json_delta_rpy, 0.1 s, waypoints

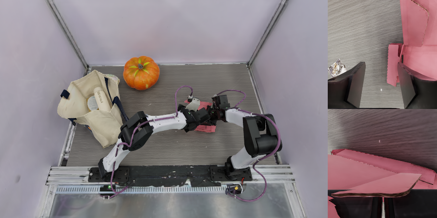R 286 -188 17, 37 41 -84, -22 -84 -50, 0. L 297 -72 53, 73 10 -68, -16 -94 -31, 56. Camera -168 12 962, 50 1 -87, -1 -100 -2

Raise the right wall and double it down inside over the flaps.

{"right": {"position": {"x": -7.7, "y": -6.6, "z": -8.9}, "rotation": {"roll": -1.9, "pitch": 1.7, "yaw": -0.5}}, "left": {"position": {"x": 0.1, "y": 6.5, "z": -1.4}, "rotation": {"roll": 0.3, "pitch": 0.5, "yaw": 0.1}}}
